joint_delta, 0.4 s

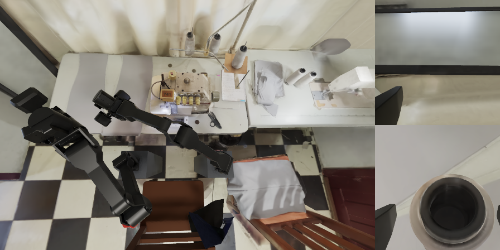R joints 65 141 121 -24 3 6, 286 352 76, 35 62 -70, 85 -53 -4, 73. L joints 37 40 49 -16 -19 -82, 187 443 351, 54 83 -11, 21 -1 98, 71. Camera -3 -11 812, 26 -5 -96, 0 -100 5

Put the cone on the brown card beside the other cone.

R502408417493502500499 L500500500500500500499
